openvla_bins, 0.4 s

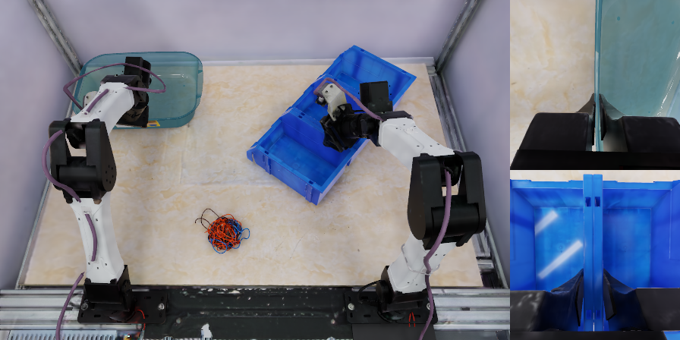R 193 -84 1023, -54 -6 84, 63 -69 35, 26. L -334 -133 1109, -45 18 88, -1 -98 19, 5. Camera 950, -3 -49 -87

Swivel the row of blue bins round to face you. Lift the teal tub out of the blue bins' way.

132 149 115 126 101 83 0 128 128 128 128 128 128 0
